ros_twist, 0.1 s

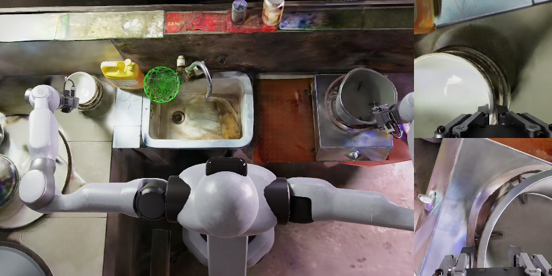R 320 -560 185, 14 7 -99, 93 33 15, 43. L 419 661 122, 25 7 -96, -96 16 -24, 9. Camera -28 -6 1487, 21 7 -98, 1 -100 -6

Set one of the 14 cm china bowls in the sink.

right_twist: {linear: {x: -0.020, y: -0.002, z: 0.059}, angular: {x: 0.01, y: 0.05, z: -0.01}}
right_gripper: {position: 0.044}
left_twist: {linear: {x: -0.003, y: 0.000, z: 0.001}, angular: {x: 0.00, y: 0.00, z: 0.00}}
left_gripper: {position: 0.000}
